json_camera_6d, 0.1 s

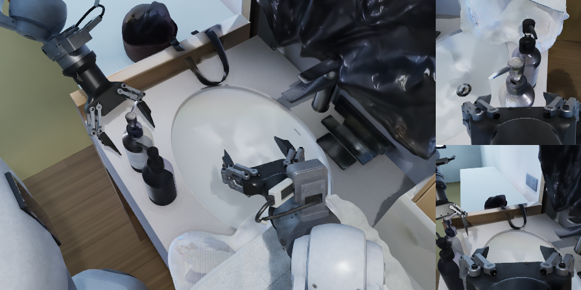R 55 1 719, -25 -47 85, 96 -25 14, 89. L -163 -11 863, 52 78 35, -68 63 -38, 90. Camera 821, 0 -53 -85
{"right": {"position": [0.055, 0.001, 0.719], "rotation": [-0.141, -0.848, -0.510, 0.958, -0.247, 0.145], "gripper": 0.089}, "left": {"position": [-0.163, -0.011, 0.863], "rotation": [0.519, 0.035, -0.854, -0.675, 0.629, -0.385], "gripper": 0.090}}

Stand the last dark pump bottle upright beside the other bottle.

{"right": {"position": [0.055, 0.001, 0.719], "rotation": [-0.142, -0.848, -0.511, 0.958, -0.247, 0.144], "gripper": 0.090}, "left": {"position": [-0.169, -0.020, 0.860], "rotation": [0.515, 0.039, -0.856, -0.682, 0.624, -0.382], "gripper": 0.090}}
